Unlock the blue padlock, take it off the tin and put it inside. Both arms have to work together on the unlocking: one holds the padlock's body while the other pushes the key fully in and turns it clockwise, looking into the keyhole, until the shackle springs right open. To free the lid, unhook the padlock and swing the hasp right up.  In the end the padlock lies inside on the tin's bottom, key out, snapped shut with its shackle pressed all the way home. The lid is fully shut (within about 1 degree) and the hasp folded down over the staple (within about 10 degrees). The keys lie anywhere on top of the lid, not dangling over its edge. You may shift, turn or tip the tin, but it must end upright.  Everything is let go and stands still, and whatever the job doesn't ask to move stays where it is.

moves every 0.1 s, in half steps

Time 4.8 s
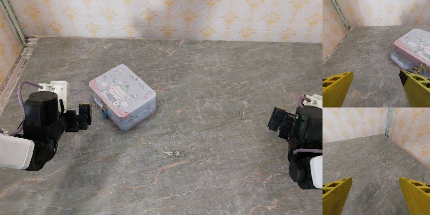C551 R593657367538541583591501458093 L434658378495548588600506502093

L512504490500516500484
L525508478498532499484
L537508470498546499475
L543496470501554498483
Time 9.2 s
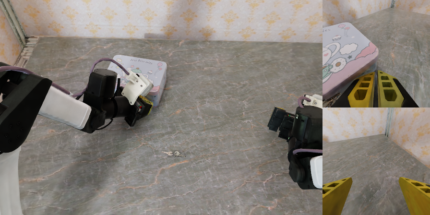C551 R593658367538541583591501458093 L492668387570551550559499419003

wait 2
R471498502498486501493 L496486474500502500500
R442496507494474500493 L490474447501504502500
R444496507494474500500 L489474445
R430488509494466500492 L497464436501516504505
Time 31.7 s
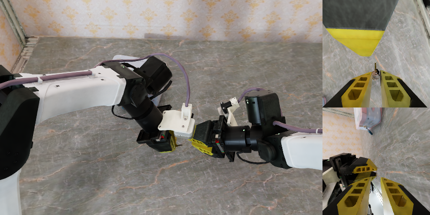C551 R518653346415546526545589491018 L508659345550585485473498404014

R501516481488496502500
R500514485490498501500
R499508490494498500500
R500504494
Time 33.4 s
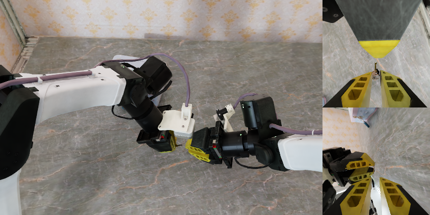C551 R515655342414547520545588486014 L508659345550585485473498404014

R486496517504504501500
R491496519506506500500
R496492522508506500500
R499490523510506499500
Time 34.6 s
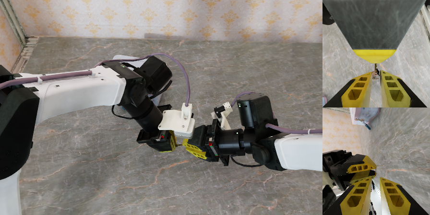C551 R514655344414547522545588487014 L508659346550585485473499404014

hold
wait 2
R498504499
R494506500
R490508501500500500495
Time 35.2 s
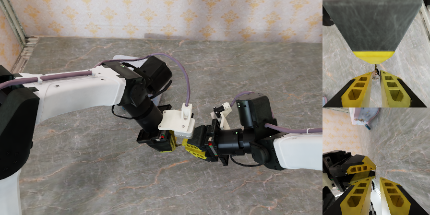C551 R514656344414547522545588487012 L508659346550585485473499404014

R488506502500500500495
R490504503
R491502505
R495500504
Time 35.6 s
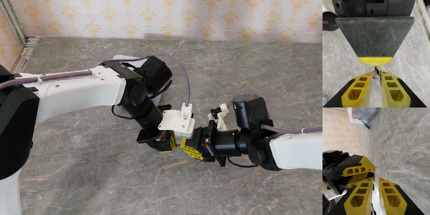C551 R512657344414547522545588487008 L508659346550585485473499404014

R497498503
hold
hold
hold
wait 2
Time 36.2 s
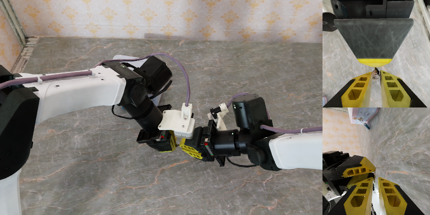C551 R512657345414547522545588487008 L508659346550585485473499404014

R498498501501500502492
R498498501501500502492
hold
hold
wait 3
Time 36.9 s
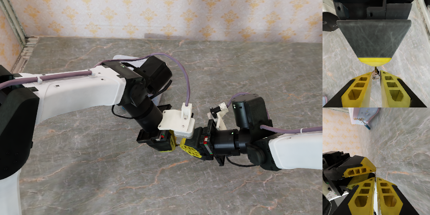C551 R512657345414546522545589487001 L508659346550585485474499404014

hold
hold
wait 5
L499500498498500501508
L498498499498500501508
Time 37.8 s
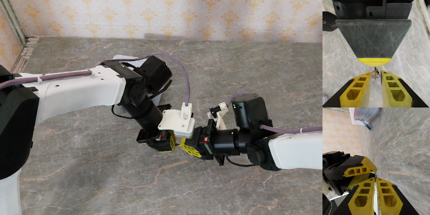C551 R512656345414546523544589488001 L508659346550585485474499404019

R501502496 L492492500499500498506
R502506493 L486486502499500496500
R502506491513494496499 L478480504495500485500
R502504491527488494499 L476472503492500473500
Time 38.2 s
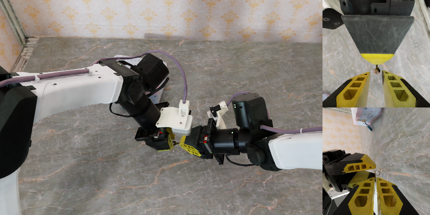C551 R512656345414545524544589490001 L506658348552584486475499403022

R502504491541484492499 L476468497488502460500
R503500495551482491499 L481470491485504452500
R501496498558480491499 L493474490487506443500
R502494499562480492499 L499472490488508439500
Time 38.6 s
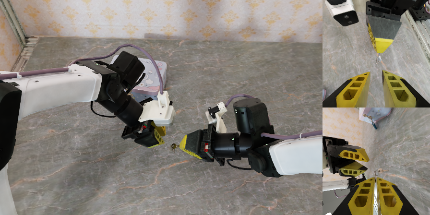C551 R512656344413543525546588511001 L501655348568571481478496403022

R501492502564480491499 L507474489489508436500
R501492502564480491499 L514472492491508436500
R501492502564480491499 L516474491493508437494
R501496502564480489499 L516478491492506440494
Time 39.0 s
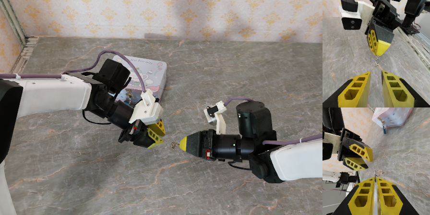C551 R512655344412538528546580539001 L501653348584550478476498403018

R502498499562480490499 L512482492493504456500
R502500499562478490499 L508488493493504471500
R501498498562478490499 L507492496495504483500
R501498498562478492499 L502502493493504490500
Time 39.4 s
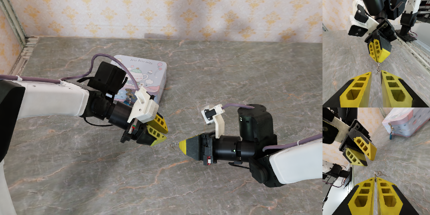C551 R511655344410533529544564563001 L503650348590538477475501403017

R503498497562478492499 L499510490492502494500
R503498497562478492499 L497512490493502496500
R504496499562478492499 L495514491493502498500
R506494500562480492499 L496514495494500500500
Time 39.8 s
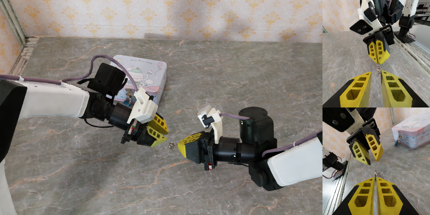C551 R510654344408529528538543582001 L503651347590536475474500404017

R508496500562480492499 L497510497
R508498498562480492499 L499506496
R508500498556482493499 L506504498498500499500
R508500498552484493499 L511504497499500496500
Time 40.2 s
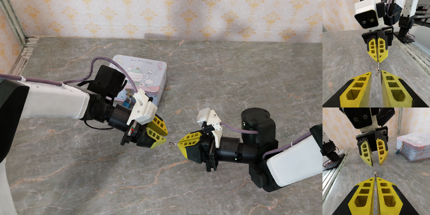C551 R510654344406524526531518593001 L503652347590535475474499403017

R508498498546486494499 L513506496
R508500498532490495499 L511504497
R508504500520494496499 L510500499
R508506500511498497499 L509498495
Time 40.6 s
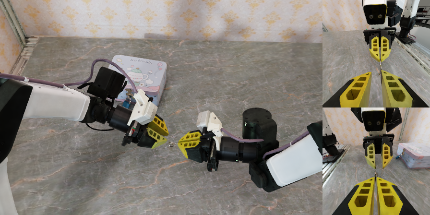C551 R510653343405521524526504597001 L503652348591533476475498403017

R508508500508500498499 L506498494
R508508500 L506500494
R508508500 L506500494
R508508500 L506500494
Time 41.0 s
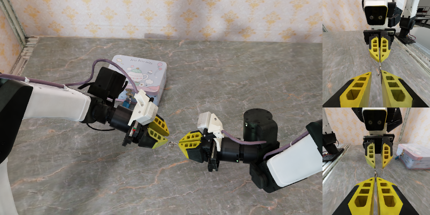C551 R511653344405521525526501597001 L504652347591533476475498403017

R504504501 L503500497
R502504499
hold
hold
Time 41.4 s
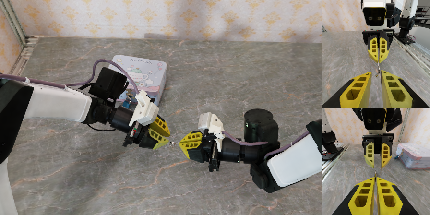C551 R511653344406521525526500597001 L504652347591533475474498403017

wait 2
L505500494
L507500489
L507500489
L510498493
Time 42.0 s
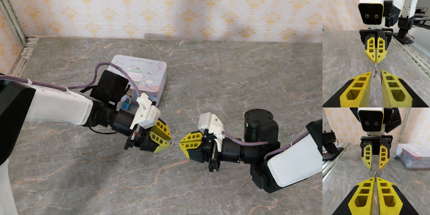C551 R511654344406521525526500597001 L505653345591533474473497404017

L514496498
L516496499
L518498499
L512498505
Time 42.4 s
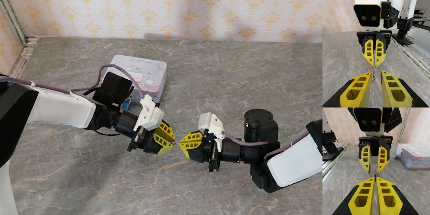C551 R511654344406521525526500597001 L508653343591532473472497404017

L506500506504496501500
L501502510505494503500
L501502510505496503500
L500504508503496503500
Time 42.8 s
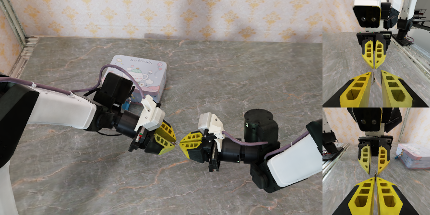C551 R511654344406521525526500597001 L508653343591532473472497404017

L500502508503496503500
L500502508503496503500
L500500506
L502498506
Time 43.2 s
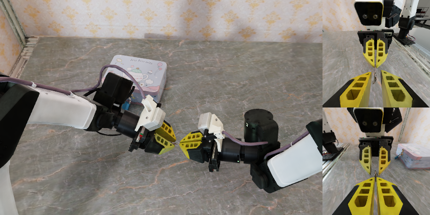C551 R511654344406521525526500597001 L508654344591533475474498403017

L501496504
L501496502
L501496502
L501496502
L501496502
L501496502
L501496502
L501496502
L501496502
L501496502
L501496502
L501496502
L501496502
L502496499
L502496499
L501496502
L502494501501500498493
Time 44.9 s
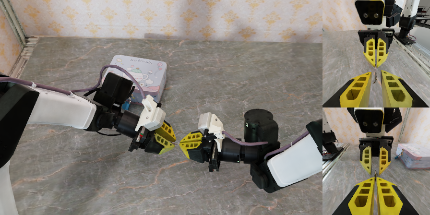C551 R511654344406521525526500597001 L508654344591534475474498403015

L502490501501500498493
L502490501
L502490499
L502492499
L502492499
L502492499
L502492499
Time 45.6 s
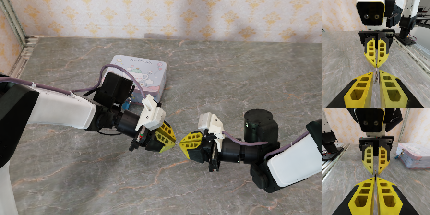C551 R511654344406521525526501597001 L508653345591533475475498403010

L502492499
L502492499500500500491
L502492499502500499491
L500494500
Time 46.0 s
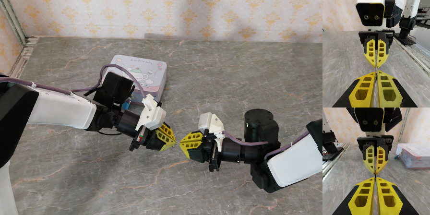C551 R511654344406521525526500597001 L508653345591533475475498403002

L500494500
L500494500
L500494500
L500496500
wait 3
R499502498498500499514
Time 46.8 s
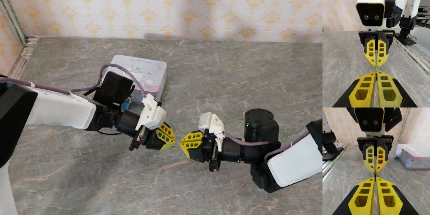C551 R511653344406521525526500597002 L508653345591534476475498403002

R500502500498500499508
hold
R501496502 L499508498
R499492502 L499514498494502502499
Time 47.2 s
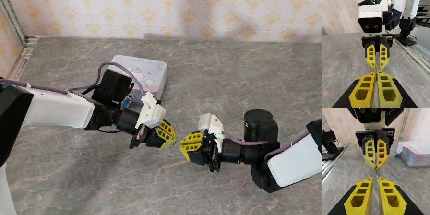C551 R512655343406523525526503597007 L508651345591533477475501403001

R499492502 L499514498494502502499
R499492502 L499514498
R499492502504500501508 L497516497494502502499
R499492504504500501508 L493518496493500504499
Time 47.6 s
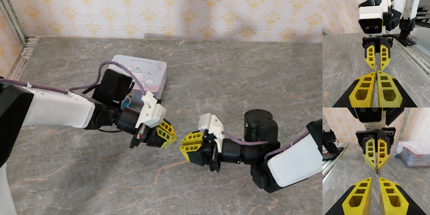C551 R512655343406523525526503597013 L509651345591533476474501403001

R499492504504502501505 L479516500492498502499
R498494507502506501500 L468510504494498502499
R493494517502518499500 L442500507487488500499
R487496527500530500500 L421490509483480499499
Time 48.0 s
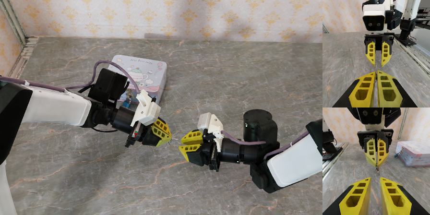C551 R511655344407523528529502596015 L504652347592532478478498402001

R489496524500528500500 L435490499483482499500
R490496530500536500500 L436472494482480495500
R493496538498542499500 L432462496477476494500
R492496536498540501500 L436466494479478494500
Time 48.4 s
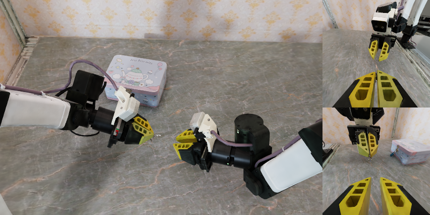C551 R508656346412526539541503591015 L493649349595529487490489401001

R489496541498546501500 L428462505479472492500
R490494549498552501500 L428464503475470493500
R490494543500546500500 L439472498477476494500
R483496553501552502507 L442474501477472492500
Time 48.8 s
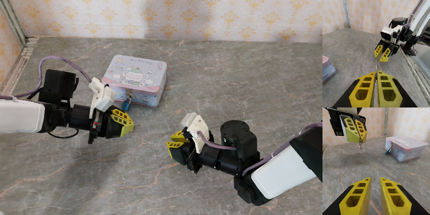C551 R504657349420530552556504583017 L482643351597525499505480402001

R472496567501558502507 L443482498472470492500
R458498574499564502510 L437490498468462491500
R458500575498568501507 L437486507470460490500
R466508573496572499509 L442486509472458490500
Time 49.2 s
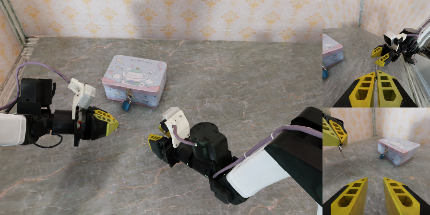C551 R494656356434529569573503568030 L473642352597522514521464409001

R472518571493572498506 L441486514472458490500
R475524568491574497509 L441490514470456490500
R478528565490574495506 L439492519470454492500
R480530558490574495507 L437494519471452494500
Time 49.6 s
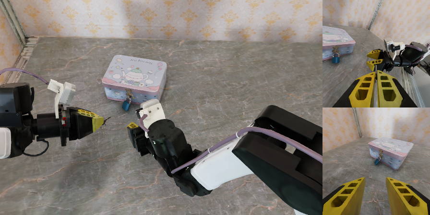C551 R484657365456532584589504545040 L464640353594520529535449422001

R483536553489572493505 L435496520472450496500
R487544548489572491500 L435500520470448497500
R491550545491570490500 L434504518467448495500
R493552540490570488500 L432508517465448496500
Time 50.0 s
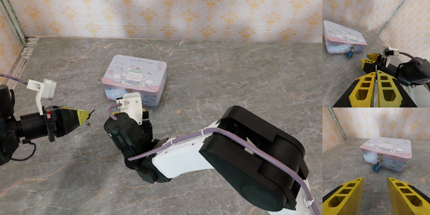C551 R476659374482535592598505517044 L455637356586521546548438438001

R495556533490570486500 L431514515463448495500
R510548518492554488500 L450518509470460497500
R517546509493548485500 L456522505470464497500
R521548506493546483500 L457524505472466496500
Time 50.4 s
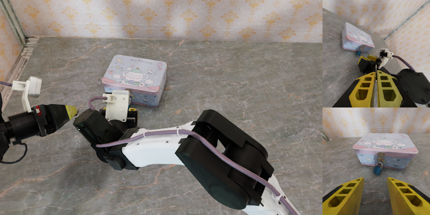C551 R471663379503539592600505494044 L448637358579525556554430454001

R508542512495544485500 L454520506474464497500
R515540502495536485500 L462516505479470500500
R528540487496526480500 L471512500483476499500
R533544479496518478500 L482506495485482498500
